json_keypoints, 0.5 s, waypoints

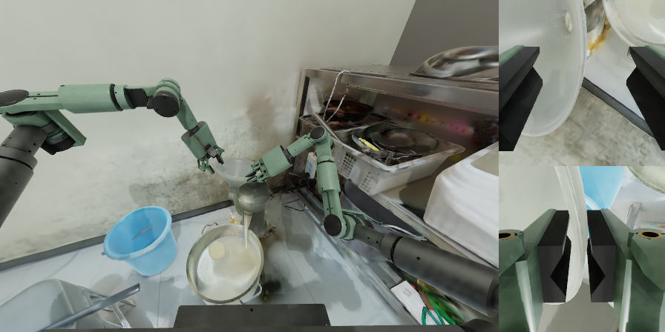R 662 -1 662, 7 75 -66, -81 -35 -48, 9. L 656 140 735, 26 -21 -94, -73 60 -33, 46. Base. Camera 102 -3 1129, 81 0 -58, -1 -100 -2
{"right": {"points": [653.5, -90.5, 741.7, 673.4, 4.2, 669.3, 650.3, -5.8, 655.6]}, "left": {"points": [624.8, 164.7, 848.4, 631.7, 159.7, 724.3, 679.7, 120.1, 746.0]}, "base": [0.0, 0.0, 0.000]}

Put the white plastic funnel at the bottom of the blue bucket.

{"right": {"points": [653.5, -90.5, 741.7, 669.9, 2.6, 667.2, 653.8, -4.3, 657.6]}, "left": {"points": [627.3, 161.1, 837.7, 637.8, 153.1, 715.4, 677.0, 120.7, 732.7]}}
